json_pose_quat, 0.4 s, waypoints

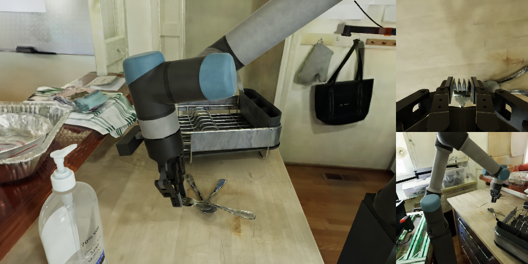R 530 29 78, -23 3 -97, -13 -99 0, 25. Camera 474 492 461, 4 -90 -44, -100 -6 4
{"arm": {"position": [0.530, 0.029, 0.078], "rotation": [0.007, -0.991, 0.065, 0.117], "gripper": 0.025}}

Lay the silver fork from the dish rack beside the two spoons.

{"arm": {"position": [0.530, 0.029, 0.053], "rotation": [0.007, -0.991, 0.066, 0.120], "gripper": 0.000}}
